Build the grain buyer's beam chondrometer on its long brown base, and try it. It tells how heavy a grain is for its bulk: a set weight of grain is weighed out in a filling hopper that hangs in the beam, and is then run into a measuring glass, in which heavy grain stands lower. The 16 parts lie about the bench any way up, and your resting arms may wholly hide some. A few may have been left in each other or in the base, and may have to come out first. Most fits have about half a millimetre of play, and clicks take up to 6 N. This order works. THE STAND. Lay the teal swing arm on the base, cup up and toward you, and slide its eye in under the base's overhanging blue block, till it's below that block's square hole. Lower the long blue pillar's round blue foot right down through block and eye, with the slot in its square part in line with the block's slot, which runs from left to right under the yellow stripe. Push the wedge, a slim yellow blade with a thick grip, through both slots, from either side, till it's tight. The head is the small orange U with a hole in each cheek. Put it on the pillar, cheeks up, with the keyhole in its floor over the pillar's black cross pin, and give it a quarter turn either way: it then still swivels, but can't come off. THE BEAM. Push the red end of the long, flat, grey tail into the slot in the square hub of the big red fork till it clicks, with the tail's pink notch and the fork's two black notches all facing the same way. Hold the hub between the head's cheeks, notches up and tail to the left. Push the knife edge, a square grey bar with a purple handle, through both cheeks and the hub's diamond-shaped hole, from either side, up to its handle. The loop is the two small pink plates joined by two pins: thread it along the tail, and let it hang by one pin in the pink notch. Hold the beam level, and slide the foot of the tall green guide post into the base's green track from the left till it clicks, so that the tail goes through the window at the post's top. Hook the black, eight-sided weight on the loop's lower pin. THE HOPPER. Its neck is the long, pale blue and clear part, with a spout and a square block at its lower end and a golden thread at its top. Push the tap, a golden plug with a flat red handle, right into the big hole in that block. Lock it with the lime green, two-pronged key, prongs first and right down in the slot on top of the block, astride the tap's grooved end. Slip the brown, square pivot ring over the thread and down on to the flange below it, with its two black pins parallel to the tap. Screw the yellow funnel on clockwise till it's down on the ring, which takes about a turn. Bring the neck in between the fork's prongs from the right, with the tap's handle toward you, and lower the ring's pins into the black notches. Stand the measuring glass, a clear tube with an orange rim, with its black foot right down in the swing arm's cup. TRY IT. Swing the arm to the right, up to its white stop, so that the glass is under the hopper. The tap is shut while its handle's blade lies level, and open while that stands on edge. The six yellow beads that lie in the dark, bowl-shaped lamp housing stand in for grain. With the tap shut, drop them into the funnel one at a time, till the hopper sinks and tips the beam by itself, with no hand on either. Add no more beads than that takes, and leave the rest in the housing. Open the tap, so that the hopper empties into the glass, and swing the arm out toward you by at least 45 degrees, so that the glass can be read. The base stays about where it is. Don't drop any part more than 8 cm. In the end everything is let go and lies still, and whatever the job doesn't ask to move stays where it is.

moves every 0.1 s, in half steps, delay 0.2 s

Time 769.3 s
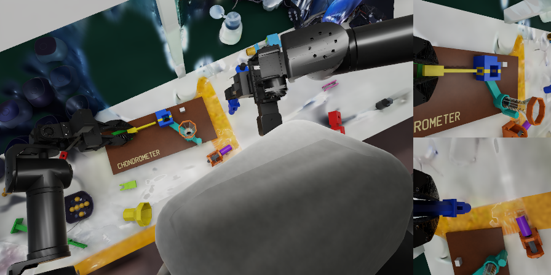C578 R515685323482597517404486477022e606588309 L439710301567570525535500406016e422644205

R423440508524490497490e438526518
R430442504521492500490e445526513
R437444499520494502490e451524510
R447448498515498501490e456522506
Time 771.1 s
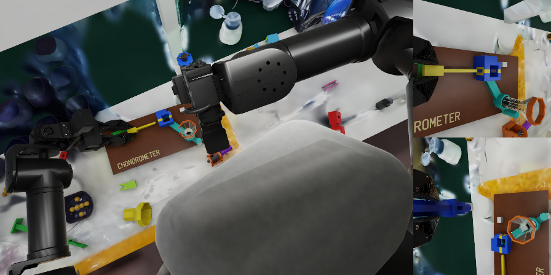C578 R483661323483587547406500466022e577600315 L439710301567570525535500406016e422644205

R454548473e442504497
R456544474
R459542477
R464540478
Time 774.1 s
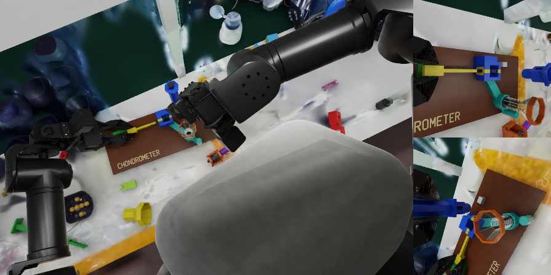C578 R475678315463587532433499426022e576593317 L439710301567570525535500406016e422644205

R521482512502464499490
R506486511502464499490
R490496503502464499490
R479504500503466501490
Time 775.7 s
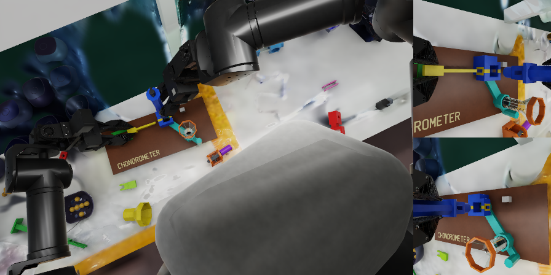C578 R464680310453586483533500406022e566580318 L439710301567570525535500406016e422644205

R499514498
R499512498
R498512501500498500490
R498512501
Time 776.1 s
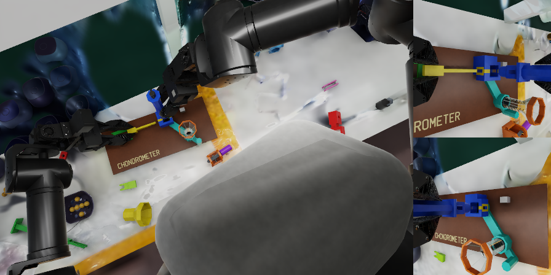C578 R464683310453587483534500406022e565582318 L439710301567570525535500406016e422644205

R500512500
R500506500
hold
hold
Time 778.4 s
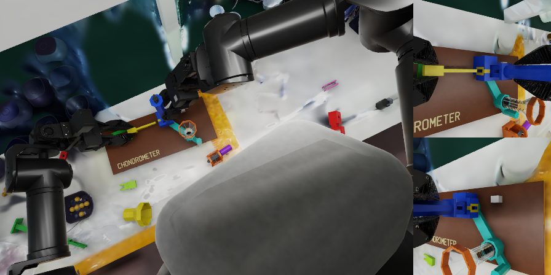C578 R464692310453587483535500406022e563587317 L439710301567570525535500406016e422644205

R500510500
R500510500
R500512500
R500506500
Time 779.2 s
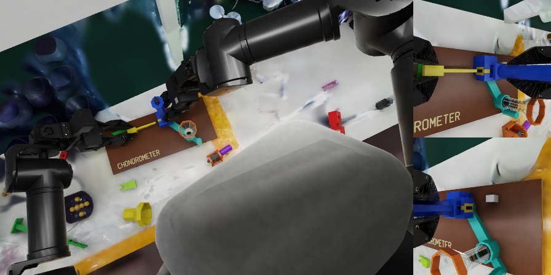C578 R464696310453587483535500406022e562589317 L439710301567570525535500406016e422644205

R500510500
R500510500
R500510500
R500510500
R500510500
R500506500
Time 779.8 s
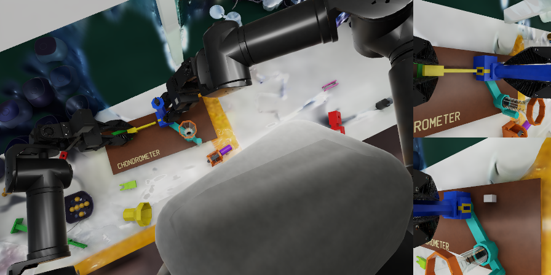C578 R464697310453587483535500406022e562590317 L439710301567570525535500406016e422644205

hold
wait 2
R500500500500502500514
R500500500500502500512
R500500500500500500510
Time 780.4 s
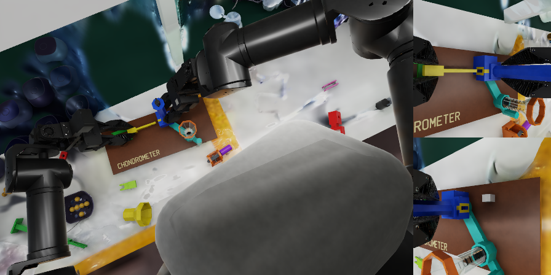C578 R464698310453587483534500406022e562591317 L439710301567570525535500406016e422644205

hold
hold
hold
hold
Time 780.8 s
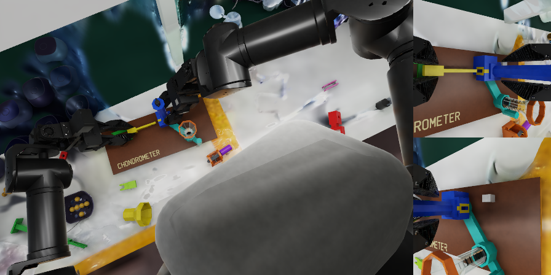C578 R464698311453587483534500406032e562591317 L439710301567570525535500406016e422644205

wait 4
L504500501
L507500502
L509500501
L511500501
L511500501
L507500502
L504502501
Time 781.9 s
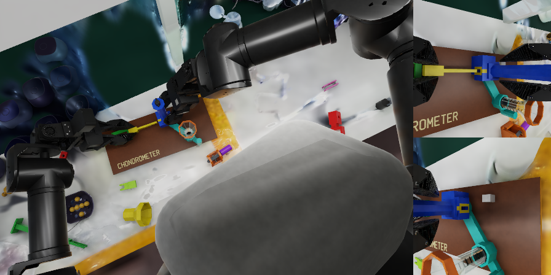C578 R464699311453587483534500406032e562591317 L440709302567570525535500406016e422645205

hold
hold
hold
L503502501
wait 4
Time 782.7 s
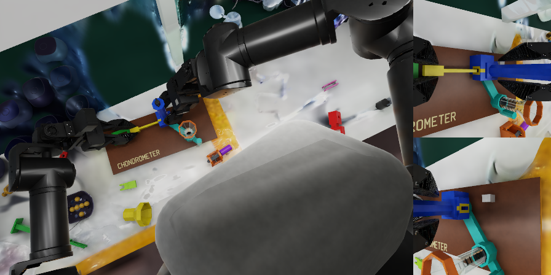C578 R464699311453587483534500406032e562591317 L441710302567570525535500406016e423645205

hold
L501500502
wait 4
L503498501
L505498503
L509498503
L508498504
L505498503
hold
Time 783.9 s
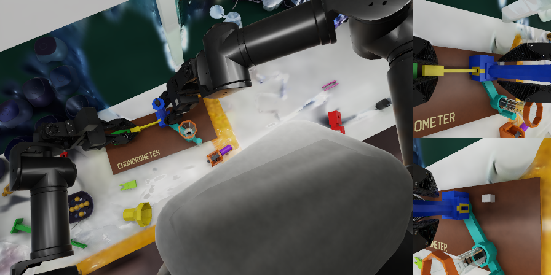C578 R464699311453587483534500406032e562591317 L441710302567570525535500406016e423645205

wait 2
L504500501
L507498502
L509498503
L509500503
L508500504
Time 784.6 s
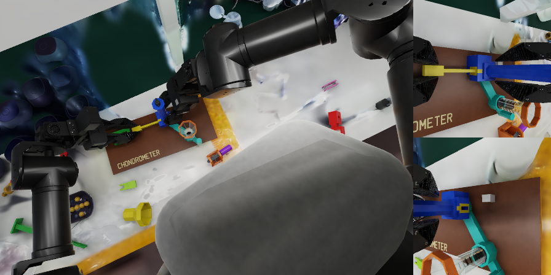C578 R464699311453587483534500406032e562591317 L442710303567570525535500406016e423645205

L508500504
L509498503
L509498503
L509498503
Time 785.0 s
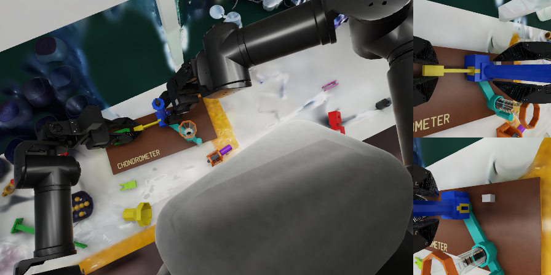C578 R464699311453587483534500406032e562591317 L444710303567570525535500406016e424646206

L507500502
L505500503
hold
hold
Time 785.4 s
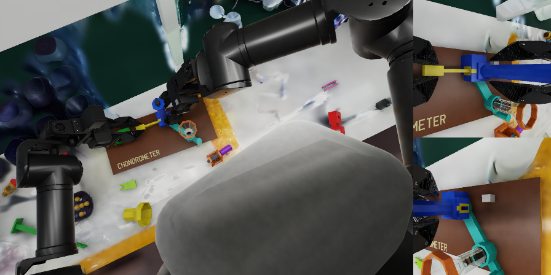C578 R464699311453587483534500406032e562591317 L445709304567570525535500406016e424646206

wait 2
L504500501
L509500501
L509498503
L509498503
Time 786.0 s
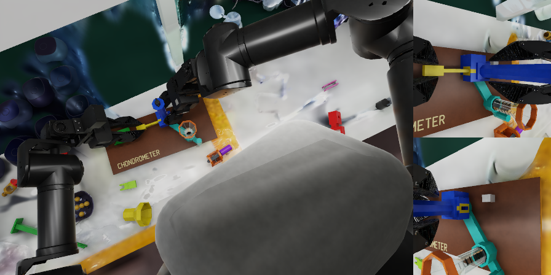C578 R464699311453587483534500406032e562591317 L446710304567570525535500406016e424646206

L509500503
L509500503
L509500501
L507498502
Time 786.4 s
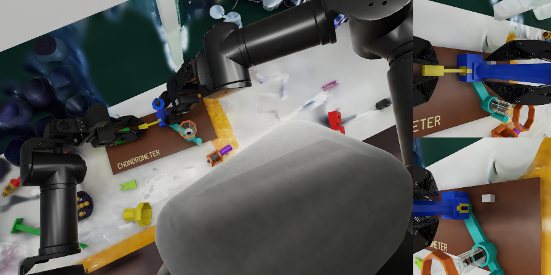C578 R464699311453587483534500406032e562591317 L448709305567570525535500406016e425646206

L507500502
L507500502
L509500501
L509500503
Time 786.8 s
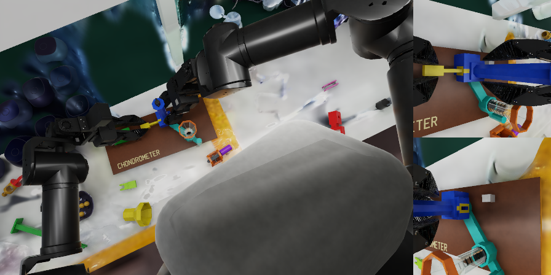C578 R464699311453587483534500406032e562591317 L449709305567570525535500406016e426647206

L509500503498500501490
L507500502
L504500501
hold
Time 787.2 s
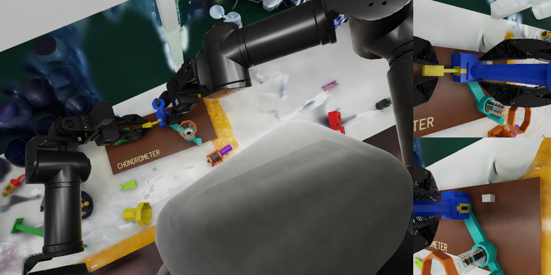C578 R464699311453587483534500406032e562591317 L450709306567570525535500407016e426647206

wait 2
L504500501
L507500502
L509500503
L509500501
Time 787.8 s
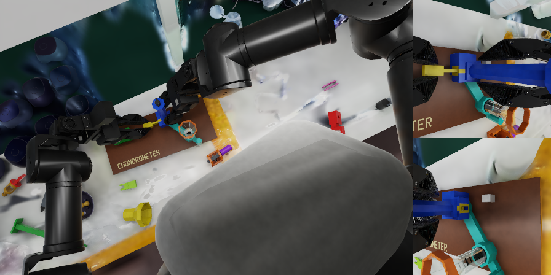C578 R464699311453587483534500406032e562591317 L451709306567570525535499406016e426647207

L509500501
L508500504
L508502504
L509502501
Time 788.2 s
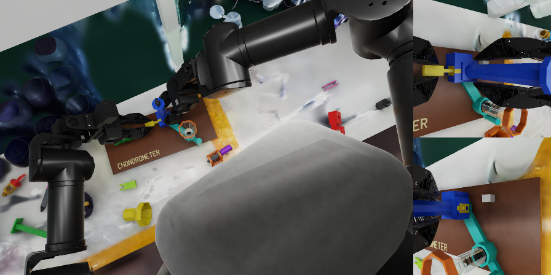C578 R464699311453587483534500406032e562591317 L453709306567570525535500406016e427647207

L507502502
L509500503
L514500504502500499490
L516500505
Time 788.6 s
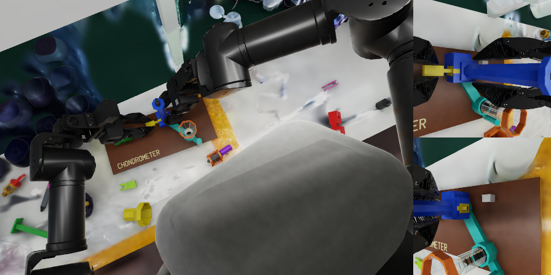C578 R464699311453587483534500406032e562591317 L453709307566571525535499406016e427648207

L519500507
L516500505
L516500505
L516500505
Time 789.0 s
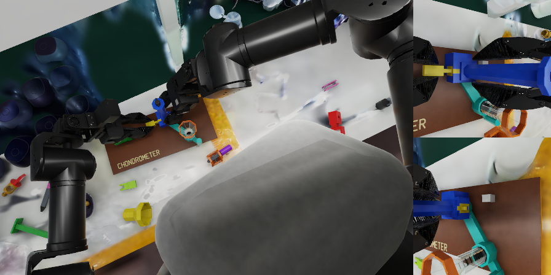C578 R464699311453587483534500406032e562591317 L453709307566571525535500407016e428648207

L516500505
L516500505
L516500505
L516500505
L516500505
L516500505
L516500505
L516500505
L516500505
L516500505
L516500505
L516500505502500499514
L516500505502500499512
L516500503501500497509
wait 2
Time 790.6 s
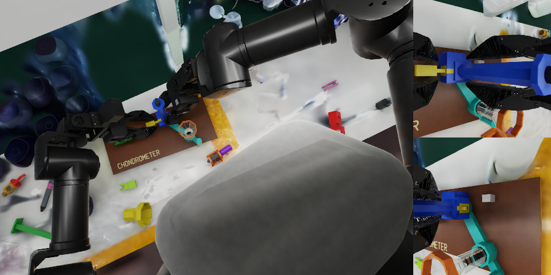C578 R464699311453587483534500406032e562591317 L456709308566571525535500406025e428648207

hold
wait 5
L500500500500500500474
L500500500500500500474
L500500500500500500483
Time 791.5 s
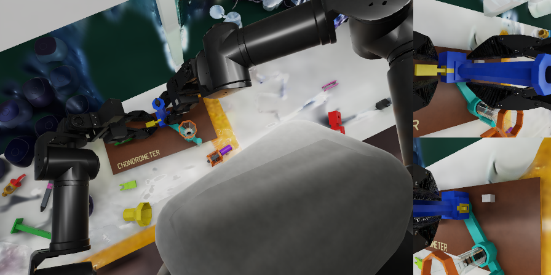C578 R464699311453587483534500406032e562591317 L456709307566571525536500407022e428648207

L500500500500500500485
L500500500500500500485
L500500500500500500485
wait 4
L503500501
L505500503
L508500504
L509500503
L512500505
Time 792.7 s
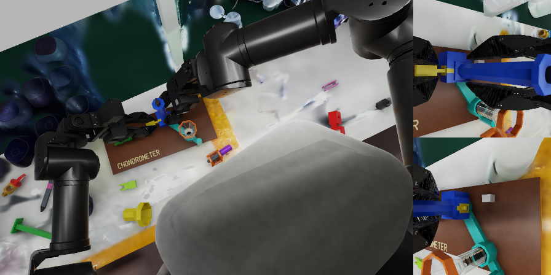C578 R464699311453587483534500406032e562591317 L456709307566571525536500407015e428648207

L513500506
L514500506
L517500507
L519500507
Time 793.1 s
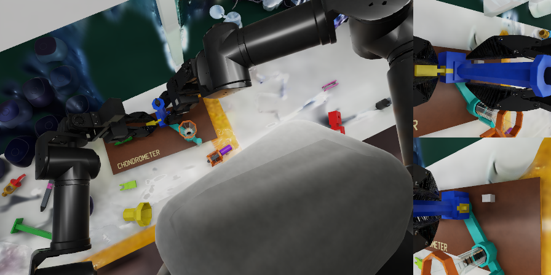C578 R464699311453587483534500406032e562591317 L456709308566571525536500407016e429648207

L519500507
L516500505
L516500505
L516500505
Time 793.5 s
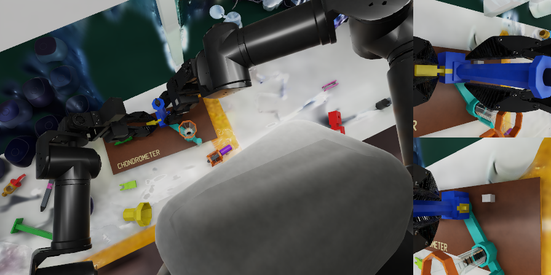C578 R464699311453587483534500406032e562591317 L456709308566571525536499407015e429648207

L516500505
L516500505
L516500505
L516500505
L516500505
L516500505
L516500505
L516500505
L516500505
L519500507
L523500507
L523500507
L524500509
L526500510
L526500510
L526500509
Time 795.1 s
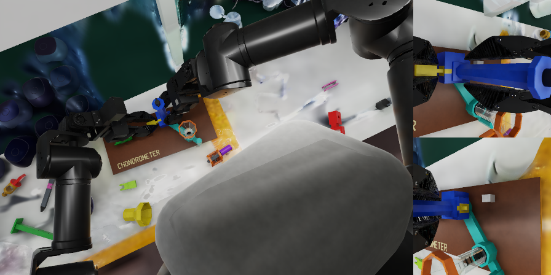C578 R464699311453587483534500406032e562591317 L456709308565571525536499407015e429648208

L526500509
L526500509
L526500509
L526500509
L526500509
L524500509
L524500509
L526500509
L524500509
L524502509
L524500509
L523500507
L523500507
L523500507
L521500508
L521502508
L521502508
L521500508
L521500508
L521500508
L521502508
L521502508
L519500507502500499514
L514500506502500499513
L511500503502502499510
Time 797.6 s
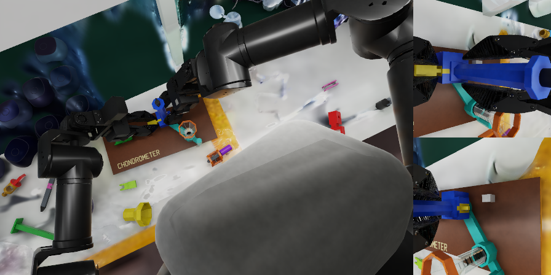C578 R464699311453587483534500406032e562591317 L457709308565572525536499407016e429649208

L510498497
L507498496
L503498495
L501498496497500499500
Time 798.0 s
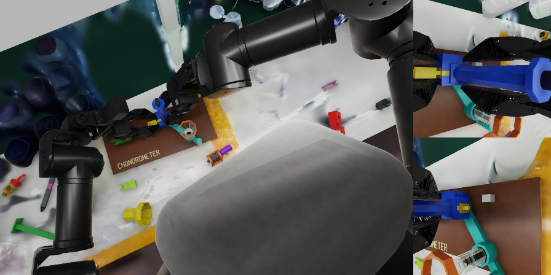C578 R464699311453587483534500406032e562591317 L457709309565572526537500407026e429649208

hold
hold
hold
hold
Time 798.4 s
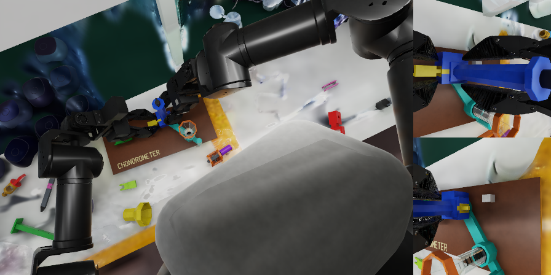C578 R464699311453587483534500406032e562591317 L457709308565571525537499407027e429648208

hold
L491492497
L484484495
L477478495
L477478493
L482484495
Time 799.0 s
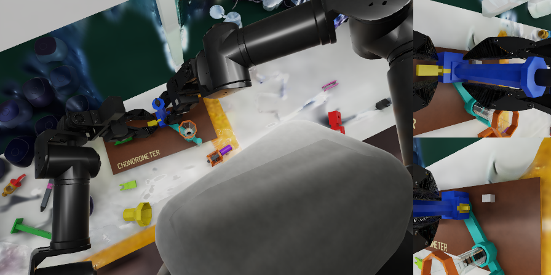C578 R464699311453587483534500406032e562591317 L456707308566571525536499407027e428648207

L484484495
L483480493
L479478494
L479478494
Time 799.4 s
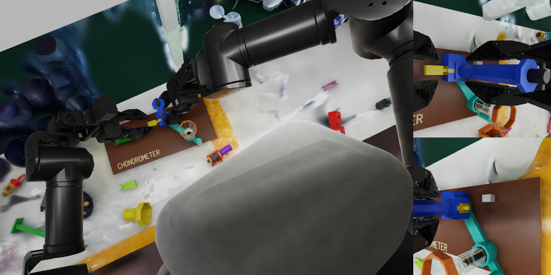C578 R464699311453587483534500406032e562591317 L453703306566571525536499407027e426647206

L481476493
L488486495
L489486497
L488480495
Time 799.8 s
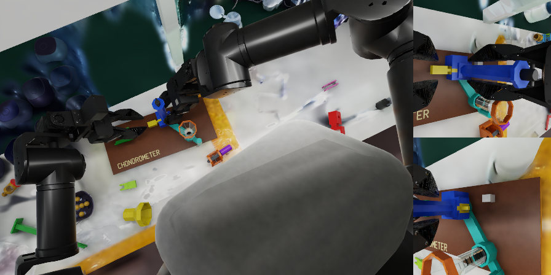C578 R464699311453587483534500406032e562591317 L449699305566571525536499407027e424646205

L484474497
L484474497e477484493
L484474495e474482491
L482474495
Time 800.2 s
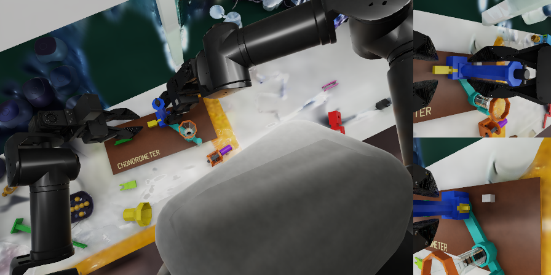C578 R464699311453587483534500406032e562591317 L447695304566571525536499407027e423645204

L487478498
L492488501
L496496501
hold
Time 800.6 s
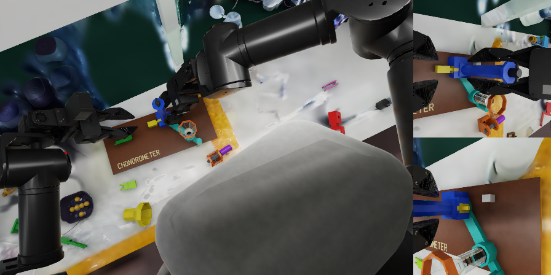C578 R464699311453587483534500406032e562591317 L445690303566571525536499407027e419643203

hold
hold
R514474504500500500537
R526450510500500500538
R539436511500500500528
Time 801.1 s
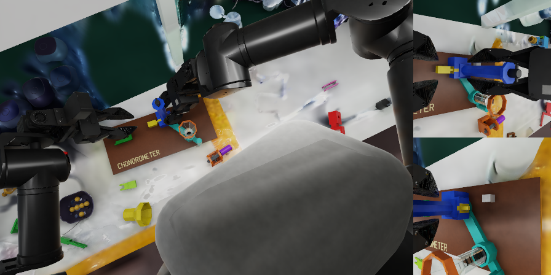C578 R464699311453587483534500406032e562591317 L444690303566571525536499407027e419642203

R547434502500498500511
R553446489502494499500
R558456484502492499500
R557466480499494498500
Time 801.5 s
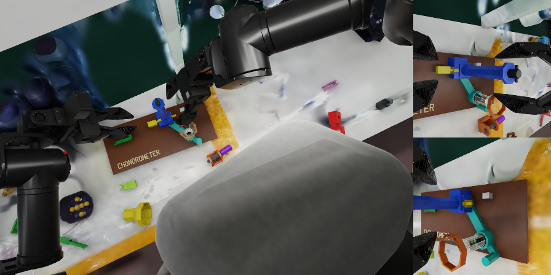C578 R473686311453587482535500406070e572582318 L444690303565571525536499407027e419642203

R558476477501494497500
R562484470501492497500
R562490470499492498500
R561502468500492500500
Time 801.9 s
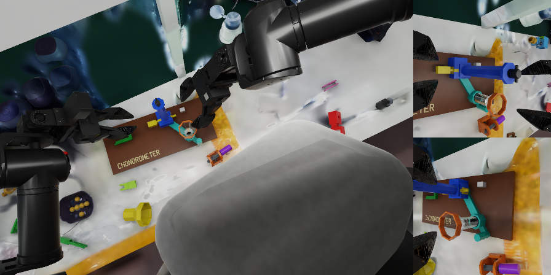C578 R483680307455587480539500408070e581576317 L444690303565571525536499407027e419642203

R560512464500492500500
R557516461497494499500
R551522463500494500500
R549534461501494502500
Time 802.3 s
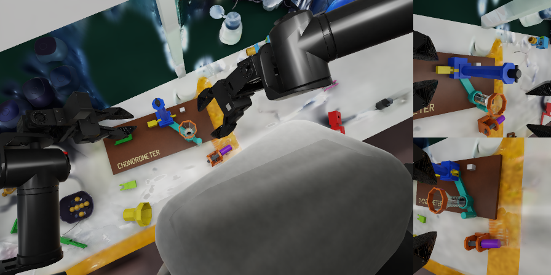C578 R497681299457587478545499411070e593575314 L444690303565571525536499407027e419642203

R546536460499494503500
R542546459
R533548464498496501500
R530544467
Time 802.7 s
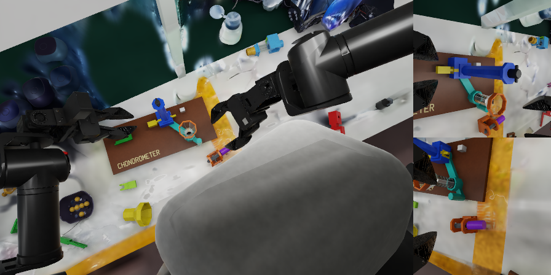C578 R506687292457587476549501413070e600577312 L444690303565571525536499407027e419642203

R522534478498498501500
R509528482
R499526490
R495524491
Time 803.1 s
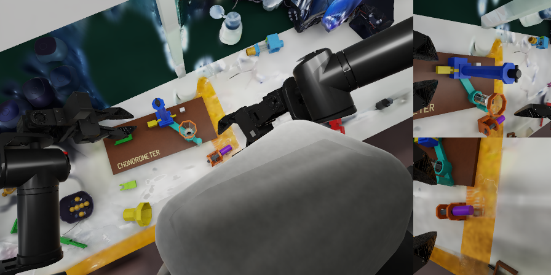C578 R510695287457586474551500414070e602582311 L444690303565571525536499407027e419642203

R496520493
R498516494
R499512496
R499512496
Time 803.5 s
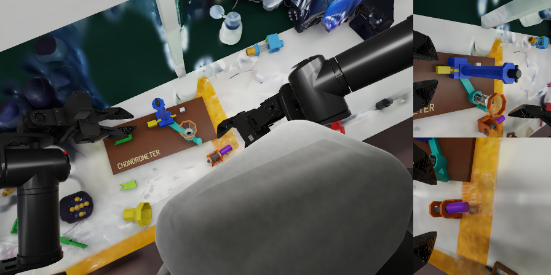C578 R510699285457586474551500414070e600584312 L444690303565571525536499407027e419642203

R497512497
R497512497
R497508497
R499504498
